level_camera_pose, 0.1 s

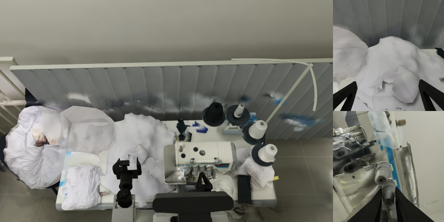R 157 1170 303, -10 -8 99, 24 -97 -5, 20. L -212 1170 380, -5 34 94, 100 2 4, 89. Camera 1250, -1 87 49, 100 1 0
R539793326490492599524403495020 L447793345495534594600502504089

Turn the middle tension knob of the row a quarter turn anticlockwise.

R540792326490492599481402490009
